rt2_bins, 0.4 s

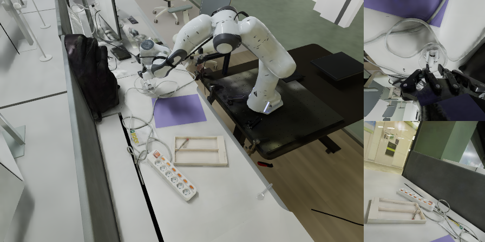R 558 -476 119, -4 -39 -92, 100 -4 -3, 37. Camera 826 691 1018, -26 -60 -75, -92 40 0

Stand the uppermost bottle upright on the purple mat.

0 128 128 108 128 129 128 149
